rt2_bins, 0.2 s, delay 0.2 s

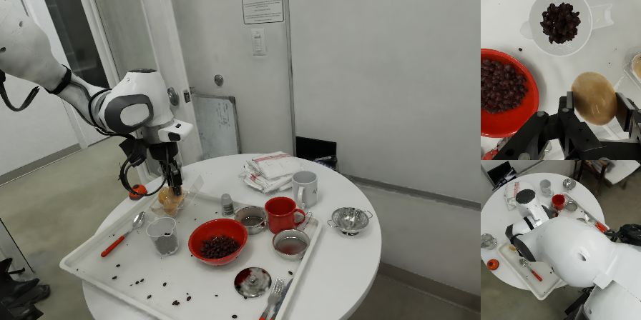R 624 85 166, 0 1 -100, 43 90 1, 41. Camera 154 -534 620, 70 54 -46, 55 -82 -13

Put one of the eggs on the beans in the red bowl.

0 122 105 125 129 128 128 251
